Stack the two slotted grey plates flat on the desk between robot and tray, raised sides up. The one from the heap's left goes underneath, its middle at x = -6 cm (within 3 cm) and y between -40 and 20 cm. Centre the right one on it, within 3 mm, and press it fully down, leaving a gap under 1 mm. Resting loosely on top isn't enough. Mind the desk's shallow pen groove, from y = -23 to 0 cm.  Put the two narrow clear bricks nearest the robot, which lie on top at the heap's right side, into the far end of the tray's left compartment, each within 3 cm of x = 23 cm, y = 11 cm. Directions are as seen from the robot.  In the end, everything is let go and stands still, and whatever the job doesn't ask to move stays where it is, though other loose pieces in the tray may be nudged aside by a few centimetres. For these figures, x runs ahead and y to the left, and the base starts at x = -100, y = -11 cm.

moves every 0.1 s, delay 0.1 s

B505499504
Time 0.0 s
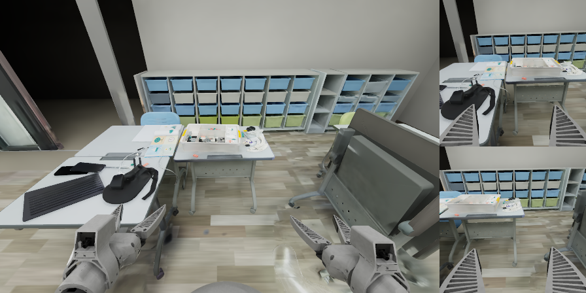C533 R566614319497539592600499504119e550559161 L437606325500535594600503499119e437559161 E500533

B510499501
B515498501
B520497500
B523497500
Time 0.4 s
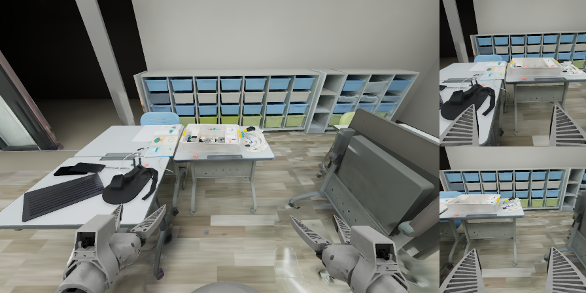C533 R566614319497539592600499504119e550559162 L437606325500535594600503499119e438559161 E500533

B525496500
B520497500
B520497500
B521497500
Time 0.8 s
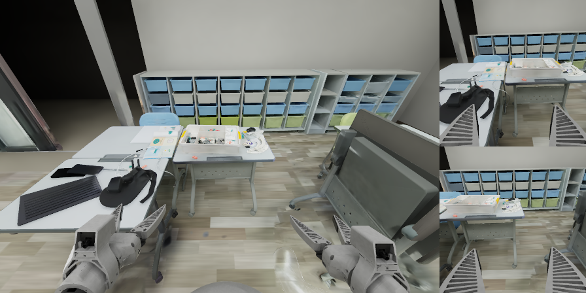C533 R569618321497539592600499504119e553564164 L440610327499535594600503500119e441563163 E500533

B523497500
B520497500
B521497501
B521497501
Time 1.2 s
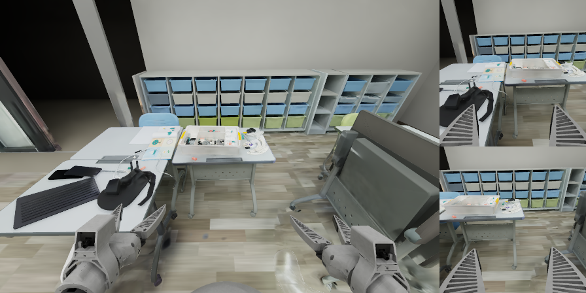C533 R567618327498539592600499503119e550564170 L438610334500535594600503499119e437563170 E500533

B523496500
B520497500
B521497500
B521497500
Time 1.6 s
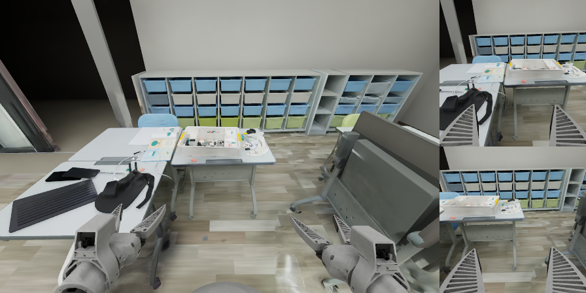C533 R569615324497539592600499504119e552560166 L440607330500535594600503499119e440560166 E500533

B523496500
B525496500
B521496500
B521497500
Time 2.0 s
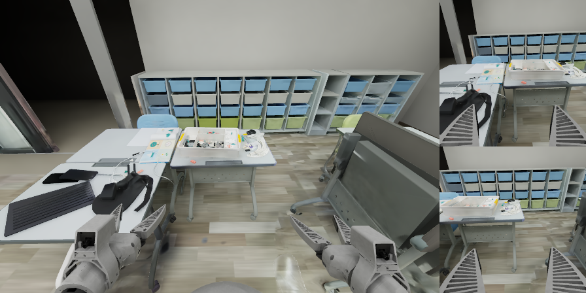C534 R569615321497539592600499503119e552561163 L440607327500535594600503499119e439560163 E500533

B521497501
B522497500
B524496500
B520497500
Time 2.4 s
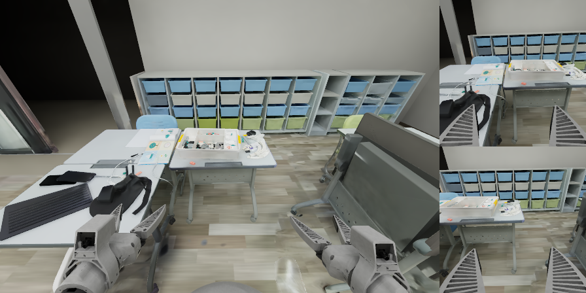C533 R569615321498539592600499502119e550560163 L440606329501535594600503498119e438559165 E500533

B521497500
B521497500
B523496500
B520497500
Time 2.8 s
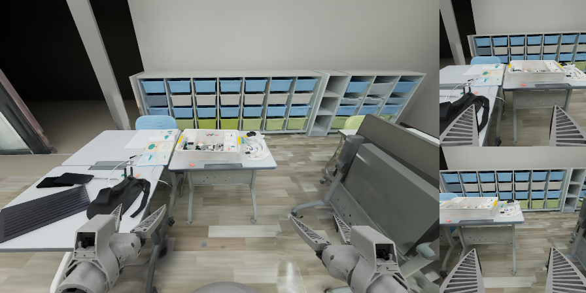C533 R567614323498539592600499503119e549560165 L438606330501535594600503498119e436559166 E500533

B521497501
B521497501
B523496500
B520497500
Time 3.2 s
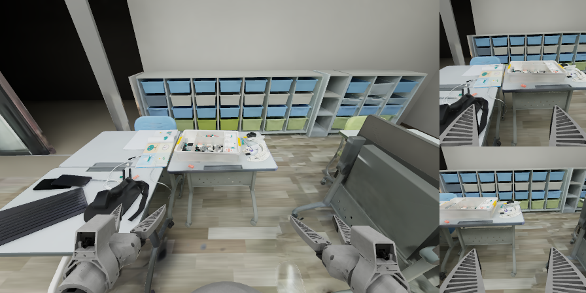C534 R569617322498539592600499502119e550562164 L440609329501535594600503498119e438562166 E500533

B521497500
B521497500
B523496501
B524496501
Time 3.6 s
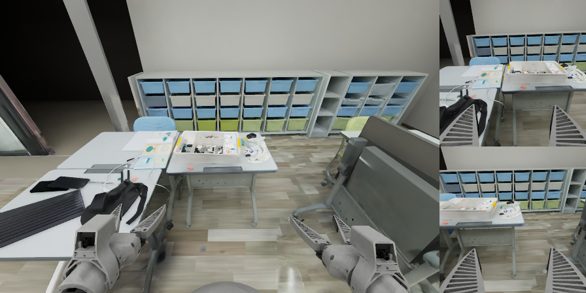C532 R570614321498539592600499503119e552560163 L441606328501535594600503498119e440559164 E500533

B520496500
B520497500
B521497501
B523497501
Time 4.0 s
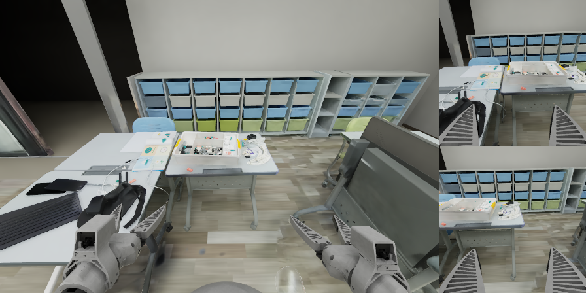C533 R568612320497539592600499503119e550557162 L439604326500535594600503499119e438557163 E500533

B520497500
B521497500
B521497500
B523496500
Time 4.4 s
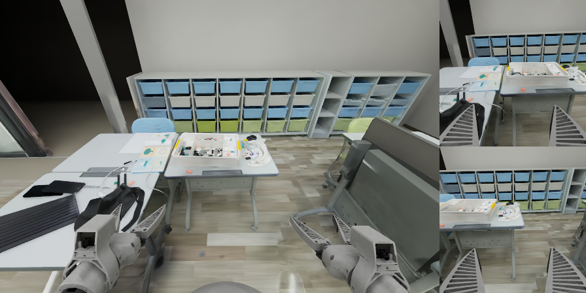C533 R572612325498539592600499503119e554558167 L443604332501535594600503498119e442557168 E500533

B520497501
B521497501
B521497500
B523496500
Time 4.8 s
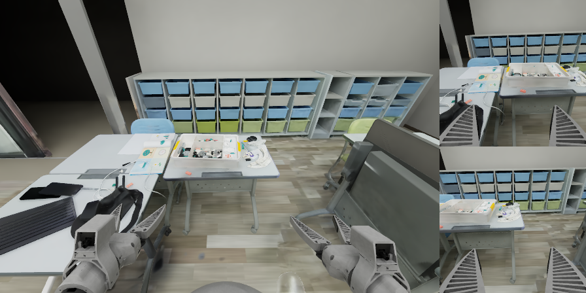C533 R569615323498539592600499503119e552560165 L440607330500535594600503499119e439560166 E500533

B524496500
B520496500
B521497501
B521497501
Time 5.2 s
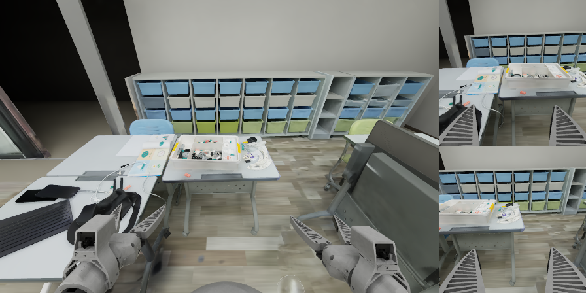C533 R568613323496539592600499504119e552558165 L438605328499535594600503500119e440558164 E500533

B523497500
B520497500
B521497501
B521497501
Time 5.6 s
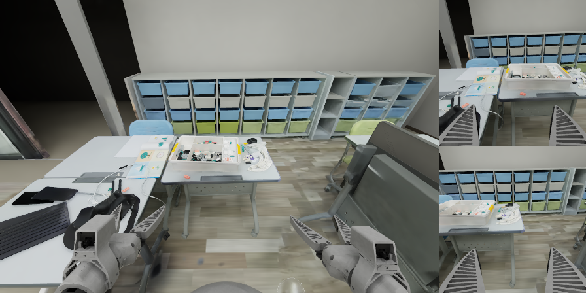C533 R571618323498539592600499503119e553563165 L442609329500535594600503499119e441562166 E500533

B523496501
B525496500
B521497500
B521497500
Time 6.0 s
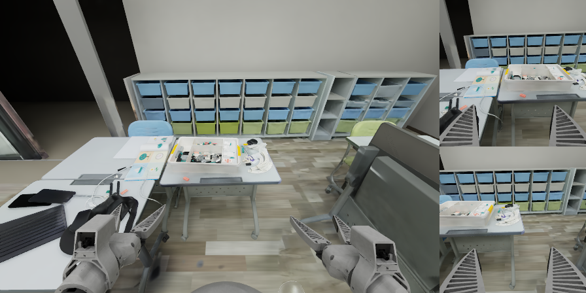C533 R570615323498539592600499503119e552560165 L441606330500535594600503499119e440559166 E500533

B521497501
B522496500
B524496500
B520497501
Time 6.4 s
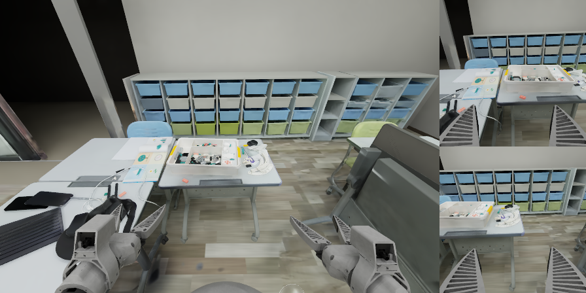C533 R568615320497539592600499503119e551560162 L439607326500535594600503499119e438560162 E500533

B521497501
B521497500
B523496501
B520497501
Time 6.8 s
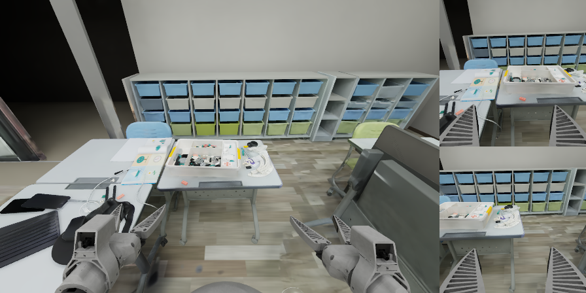C533 R568614323498539592600499503119e551559165 L439606330500535594600503499119e438559166 E500533

B521497500
B521497500
B523496500
B520497500
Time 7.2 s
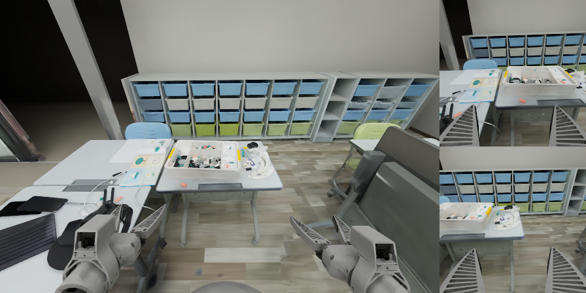C533 R569619326496539592600499505119e554564168 L440610330499535594600503500119e442563166 E500533

B521496501
B521497501
B523496501
B524496500
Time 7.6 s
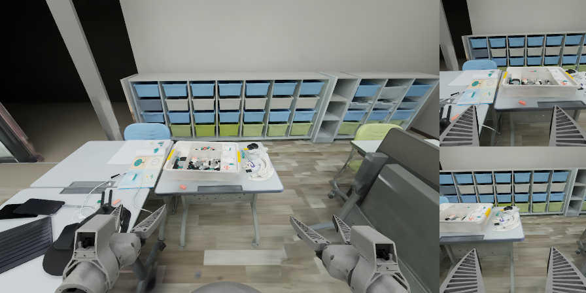C534 R569615322497539592600499504119e552560165 L440606328500535594600503499119e440559165 E500533

B520497500
B521497501
B521497500
B523496500
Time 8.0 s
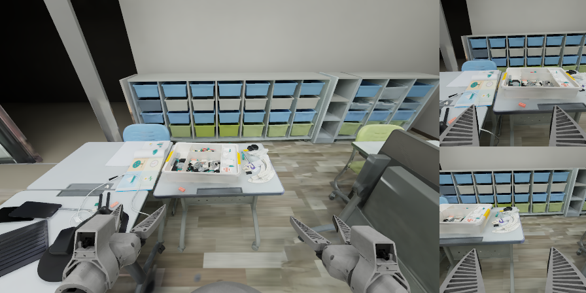C533 R568613324497539592600499503119e551558166 L439605330500535594600503499119e439558167 E500533

B520497501
B521497501
B521497500
B523496501
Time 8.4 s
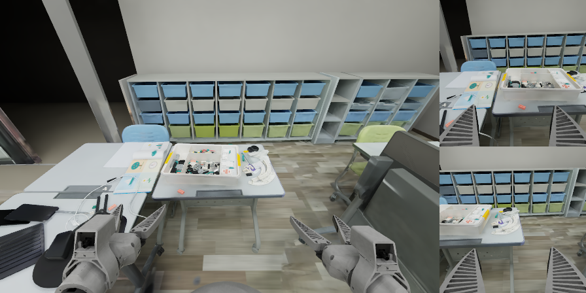C533 R570616320497539592600499503119e553562162 L441608326500535594600503499119e440561162 E500533

B520497501
B521497500
B521497500
B523496500
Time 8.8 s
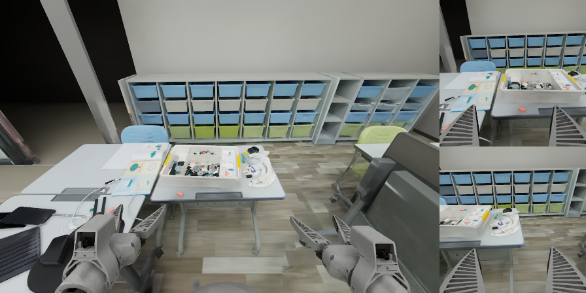C534 R570616324497539592600499504119e553561166 L441608330500535594600503499119e441561166 E500533

B524496501
B520496501
B521497500
B521497500
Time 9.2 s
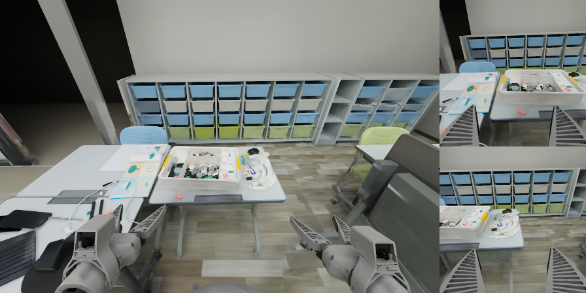C533 R568614323497539592600499503119e551559165 L439606329500535594600503499119e439559166 E500533

B523497500
B520497501
B521497501
B521496500
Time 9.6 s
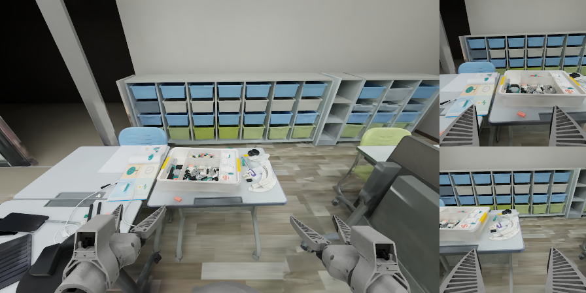C533 R569620325497539592600499504119e553566167 L439612330499535594600503500119e440565166 E500533

B523496500
B520497500
B521497500
B521497501
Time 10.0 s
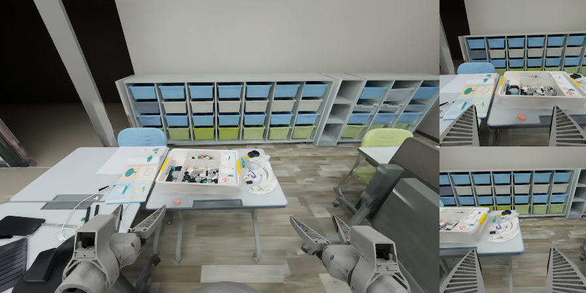C533 R570617322497539592600499504119e554562164 L441609327499535594600503500119e442562164 E500533

B523496501
B524496500
B520497500
B521497501
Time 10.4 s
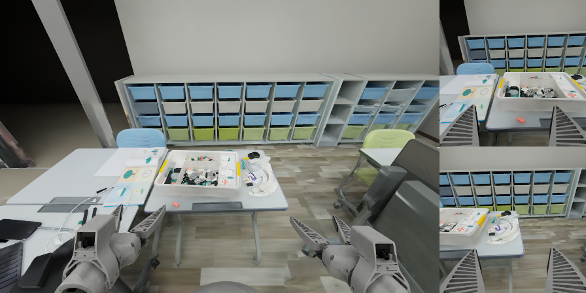C533 R567615323498539592600499503119e549560165 L438606330500535594600503498119e437559166 E500533

B521497501
B523496501
B520497500
B521497500
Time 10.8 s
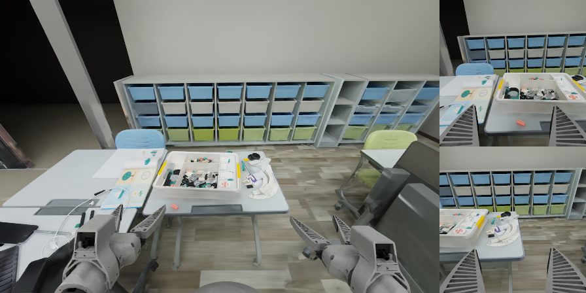C534 R569620316499539592600499501119e548565159 L440611326502535594600503497119e436564162 E500533

B521497501
B523496501
B525496500
B521496500
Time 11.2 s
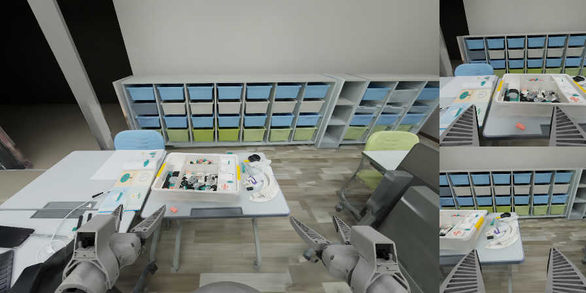C533 R569617321498539592600499503119e552563163 L440609328500535594600503499119e440562164 E500533

B521497500
B521497500
B522497501
B524496501
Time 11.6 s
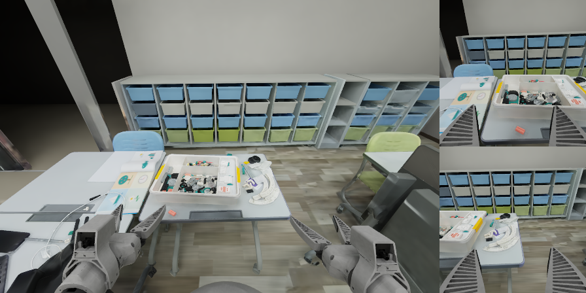C534 R570617322498539592600499503119e552562164 L441609329501535594600503498119e440562165 E500533

B520497500
B521497500
B521497501
B523496501
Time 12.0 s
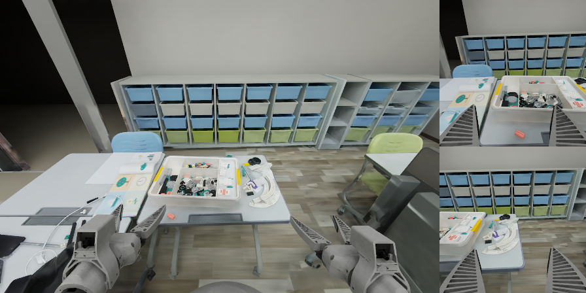C534 R570617320496539592600499505119e555562162 L441608325499535594600503500119e443561161 E500533

B520497500
B521496500
B521497501
B523496501
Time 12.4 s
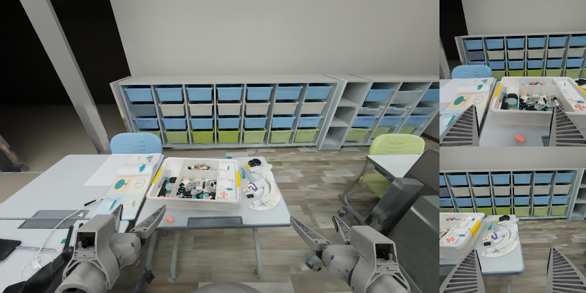C533 R567612324498539592600499503119e549558166 L438604331501535594600503498119e437557167 E500533

B520497500
B521497500
B521497500
B523496501
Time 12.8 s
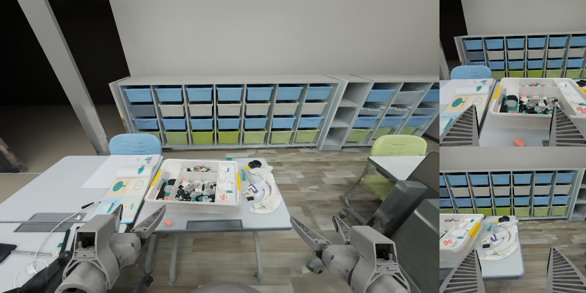C533 R571612325497539592600499503119e554558167 L442604331500535594600503499119e442557167 E500533

B524496501
B520496500
B521497500
B521497501
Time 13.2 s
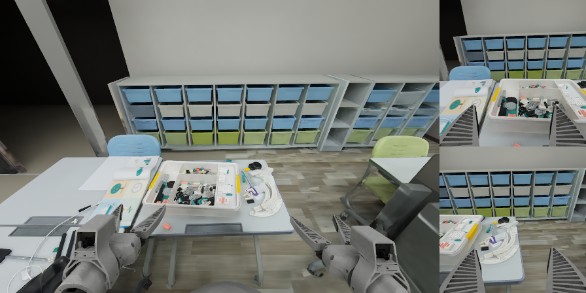C533 R572614318498539592600499502119e553559160 L443606325501535594600503498119e441559162 E500533

B523497500
B520497500
B521497501
B521496501
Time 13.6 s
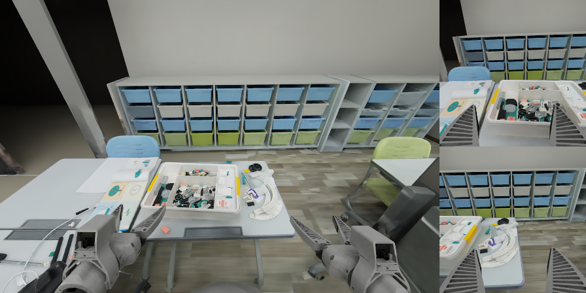C533 R567616325497539592600499503119e550561167 L438607331500535594600503499119e438560167 E500533

B523496500
B525496500
B521497501
B521497501
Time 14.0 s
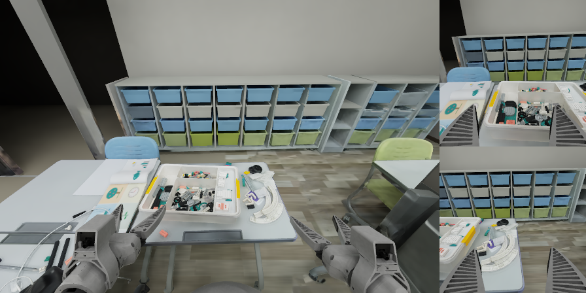C534 R569616323497539592600499504119e554562165 L440608328499535594600503500119e441561165 E500533

B521497501
B522496500
B524496500
B520497500
